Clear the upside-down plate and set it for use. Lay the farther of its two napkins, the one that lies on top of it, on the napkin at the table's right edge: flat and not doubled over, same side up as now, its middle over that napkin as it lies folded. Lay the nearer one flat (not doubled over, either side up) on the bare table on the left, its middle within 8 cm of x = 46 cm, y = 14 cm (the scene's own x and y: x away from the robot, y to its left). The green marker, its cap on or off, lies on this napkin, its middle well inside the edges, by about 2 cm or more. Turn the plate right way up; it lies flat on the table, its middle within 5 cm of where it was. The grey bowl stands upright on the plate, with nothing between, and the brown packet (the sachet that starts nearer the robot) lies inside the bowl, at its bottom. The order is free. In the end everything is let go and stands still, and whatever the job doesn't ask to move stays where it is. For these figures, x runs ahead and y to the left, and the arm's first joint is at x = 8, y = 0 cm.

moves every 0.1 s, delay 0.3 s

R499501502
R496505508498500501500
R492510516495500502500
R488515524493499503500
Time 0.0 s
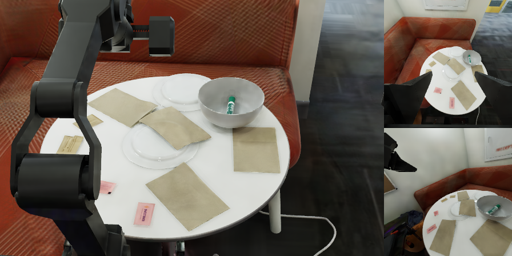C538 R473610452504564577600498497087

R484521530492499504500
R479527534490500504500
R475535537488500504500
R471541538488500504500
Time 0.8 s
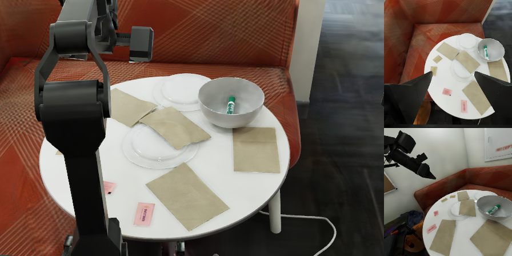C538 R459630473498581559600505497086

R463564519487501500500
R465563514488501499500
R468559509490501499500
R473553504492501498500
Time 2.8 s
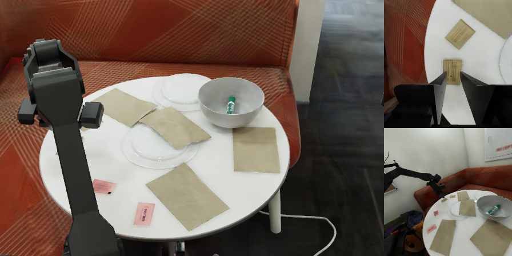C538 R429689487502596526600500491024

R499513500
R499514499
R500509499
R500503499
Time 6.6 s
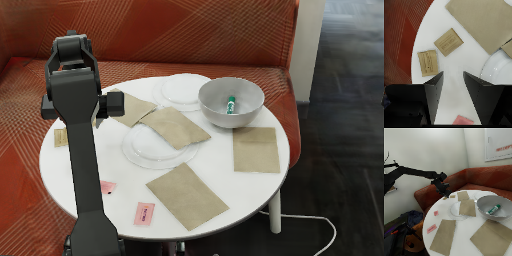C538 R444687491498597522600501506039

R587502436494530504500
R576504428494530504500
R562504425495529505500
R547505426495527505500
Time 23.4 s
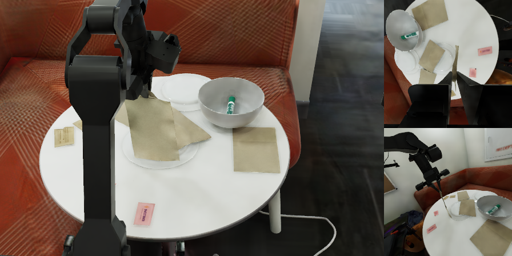C538 R478647469514598512467516407007

R476497512507515497494
R476497510507514498494
R477497509507513498494
R478496508507512498494
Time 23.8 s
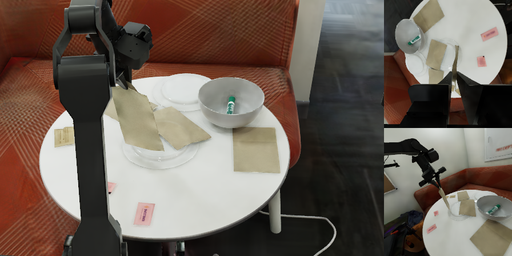C538 R467645475524596516449526418007

R480497507507511499494
R482497505506510499494
R485498505505508499494
R486498503505506499494
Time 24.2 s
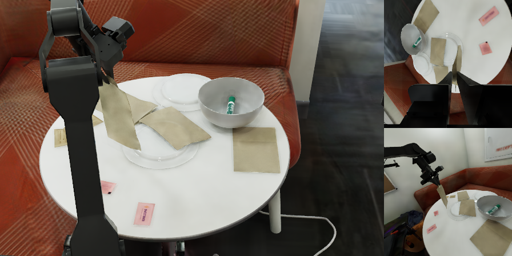C538 R458644478530593521436536432007

R488498502504505500494
R492499502503504500494
R496499502502503500494
hold
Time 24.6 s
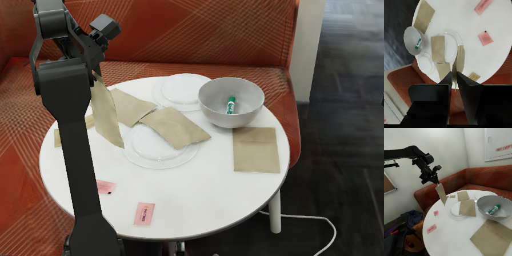C538 R452643480533591524430541441006

R500501500
hold
hold
hold
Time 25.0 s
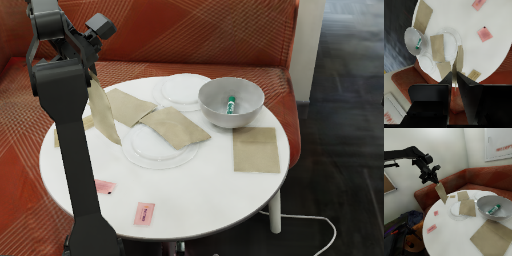C538 R450643480534591525428542445006

hold
hold
R502504502
R505509504
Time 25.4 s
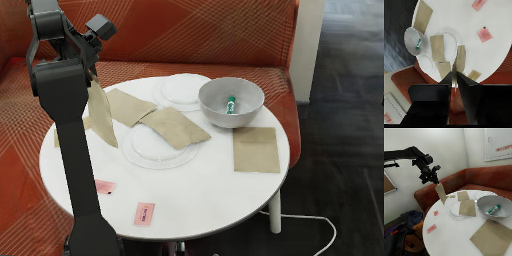C538 R450643480534591525428542445006

R507512505
R506513505
R504514503
R502514503
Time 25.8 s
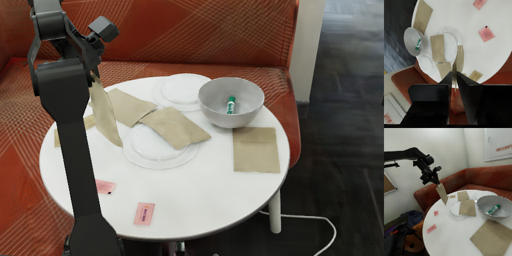C538 R451645481534591525428542445006

R499514500
R498514498
R494514496
R492512495
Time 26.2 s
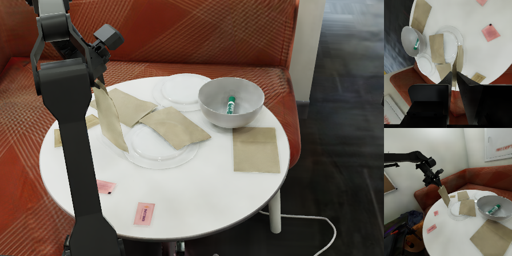C538 R453651482534591525428543445006

R490508493
R489506492499500501494
R489505492
R490505492
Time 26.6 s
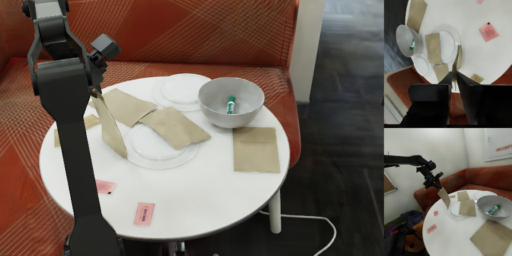C538 R451655481534591525428542445006

R489505492
R488505492500500501494
R489506492499499501494
R490507492
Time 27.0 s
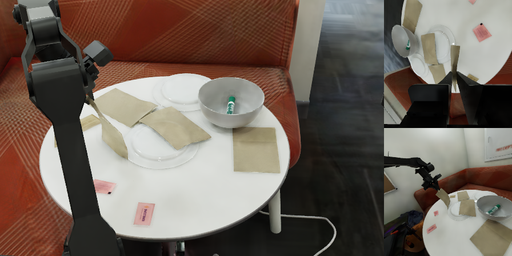C538 R446657477534591524428541444006

R490507492499500501494
R489507492
R490508492499501502494
R491508492
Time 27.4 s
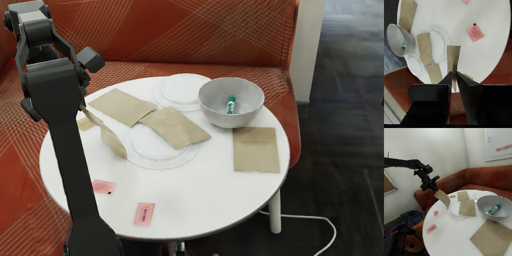C538 R442660474533591524428541444006

R490509493
R490509493499499501494
R490509493
R491510493
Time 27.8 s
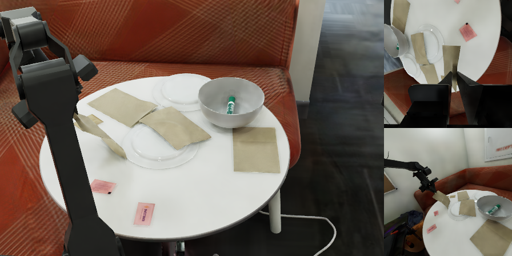C538 R438662471531592523427539444006

R492510494499500501494
R491512493
R492511494
R491512494499500501494
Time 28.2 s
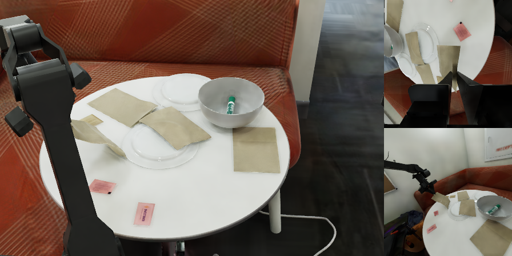C538 R435666468530593523427538443006

R492511494
R493512494498500501494
R493513495
R493513495
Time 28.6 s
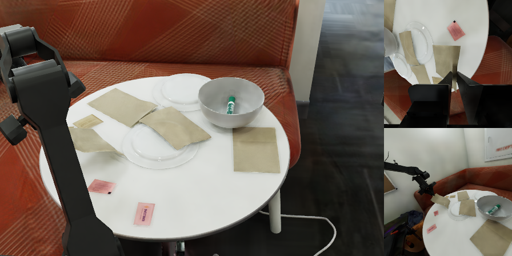C538 R431670466529593522426536443006

R493513495499500501494
R494513495
R495514496499500502494
R495515495
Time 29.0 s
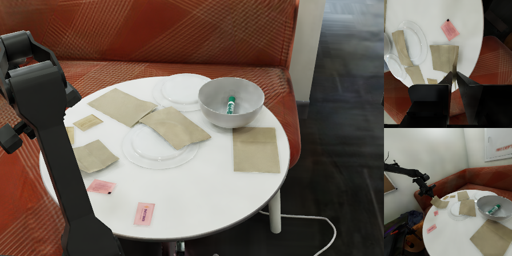C538 R429674464528594520426535442006

R495515495
R495514496499500501494
R495514497
R496514497
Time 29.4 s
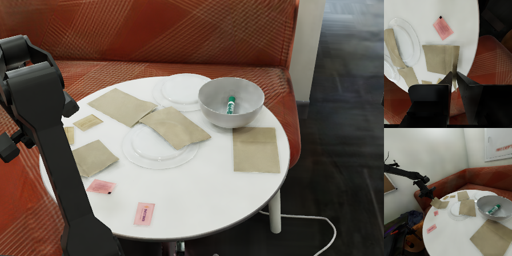C538 R426680462526595520425533442006

R496515497499500501494
R496515497
R498515498
R498515498499500501494
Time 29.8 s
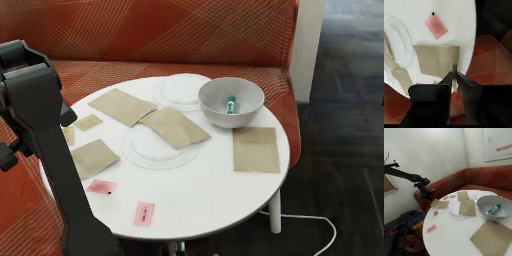C538 R425685461525595519425532442006

R499510499
R498509499
R499510498
R499510498499500500494
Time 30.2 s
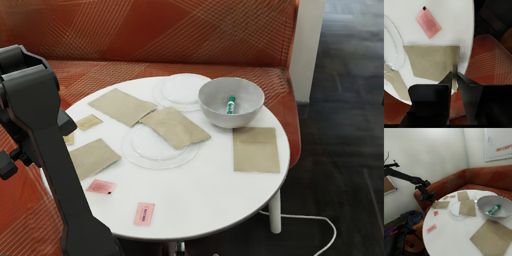C538 R424690460524595518425530442006

R499505499499500500534
R500501499499500500534
R500499500500500500528
R500499500500500500506
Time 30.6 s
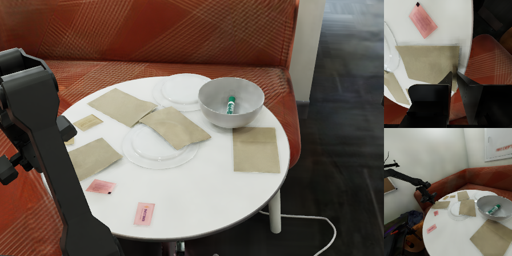C538 R423693460524596517425529441009

R500496500
R500494500
R500492500
R500492500
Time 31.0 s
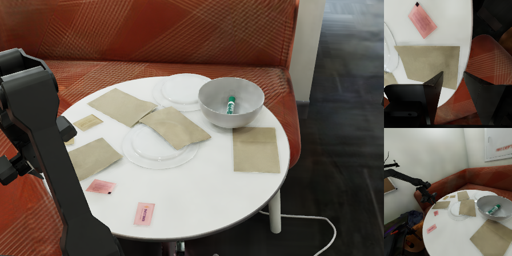C538 R423693460524596517425529441041

R500491500
R500491500
R500490500
R500489500
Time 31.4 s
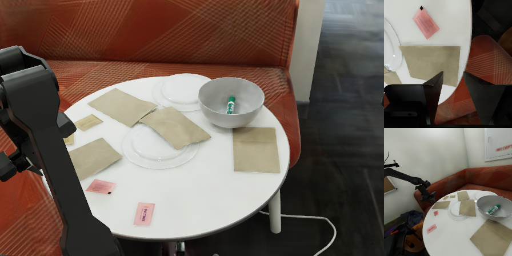C538 R423690460524596517425529441041

R500490500
R500490500
R500493500
R500497500
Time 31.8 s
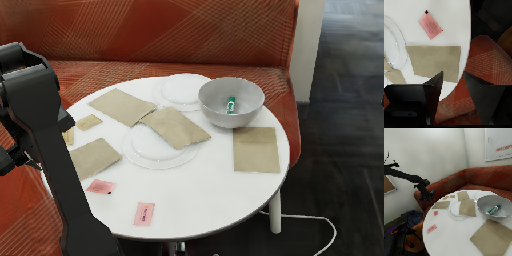C538 R423686460524596517425529441041

hold
hold
hold
hold
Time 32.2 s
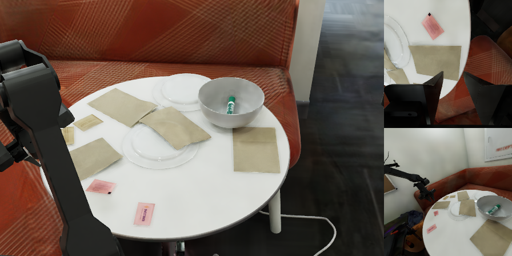C538 R423684460523596517424529441041

hold
R500500500
R502501501499499500500
R504501503498498500500
R506501506498496500500
R508501507497494500500
R510501508497493500500
R511501510497492501500
R513501511496490501500
R515501512496489501500
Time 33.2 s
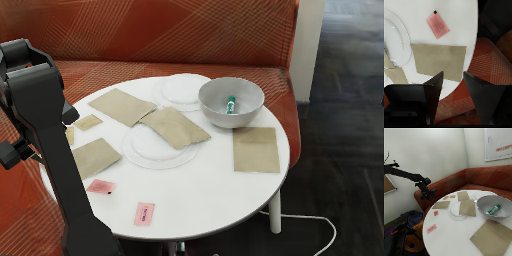C538 R426684462522596515428527436041

R516502513496488501500
R518502513496487501500
R520502514496486502500
R522501514496485502500
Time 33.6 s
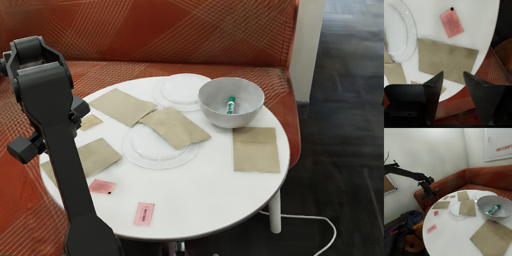C538 R431685466519597512437521425041

R523501515496485502500
R525501514497484502500
R526501514497483502500
R527501514498483502500
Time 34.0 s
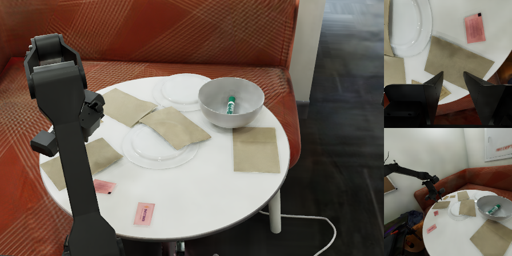C538 R439686472513599509452515413041

R528501514499483503500
R529501513499482503500
R530501512499482503500
R531501511500482502500
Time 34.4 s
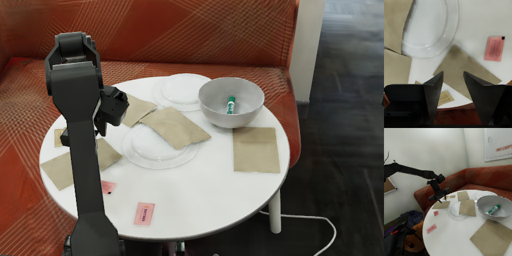C538 R450686478508599508473510404041

R531500511501482503500
R532500510502482503500
R533501508502483502500
R533500508503483502500
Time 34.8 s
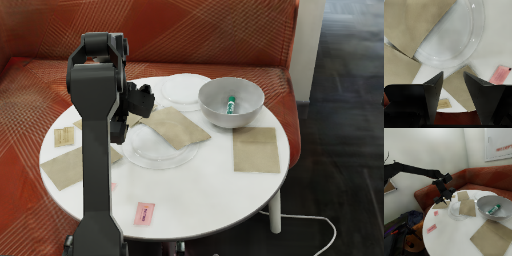C538 R462687483501600508497508400041

R531499507503483501500
R530500505503484501500
R531499504504485501500
R529500503504485501500
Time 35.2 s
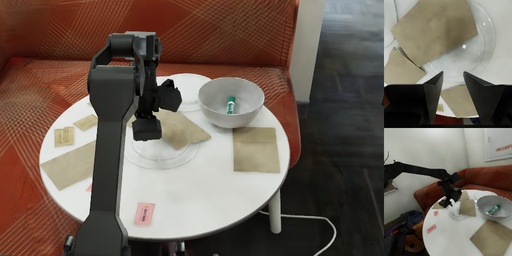C538 R475687486494599510520511403041

R528500502504486501500
R526500502504487500500
R525500501504488500500
R523500500504489500500
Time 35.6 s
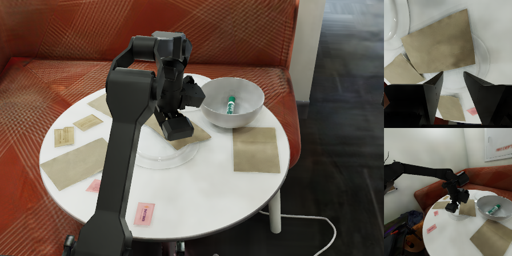C538 R487687488489598514539517410041

R520499500504490500500
R518500500503492499500
R515500500503493499500
R511500500502495500500
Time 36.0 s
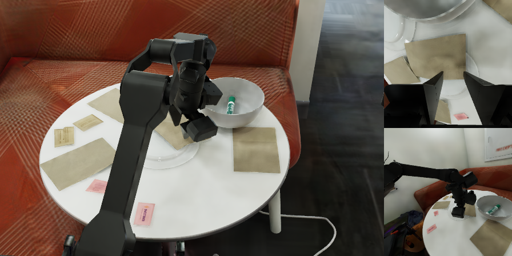C538 R497687488486598517553522418041

R508500499501496500500
R506500500
R502500500
hold
